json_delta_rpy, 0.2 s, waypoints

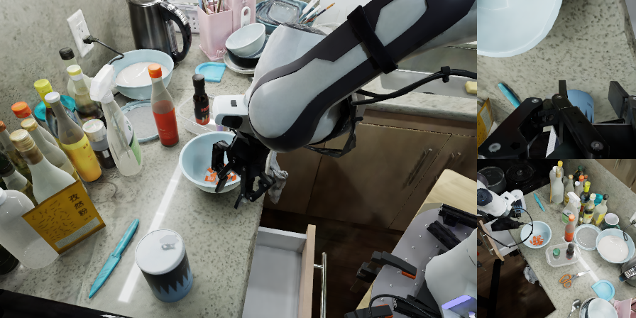R 445 215 131, 13 35 -93, -99 0 -14, 48. Camera 178 492 666, 44 -50 -74, -75 -66 0

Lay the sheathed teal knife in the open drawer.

{"arm": {"position": {"x": 67.5, "y": 64.2, "z": -24.5}, "rotation": {"roll": -5.7, "pitch": 1.2, "yaw": 11.6}, "grip": 0.54}}
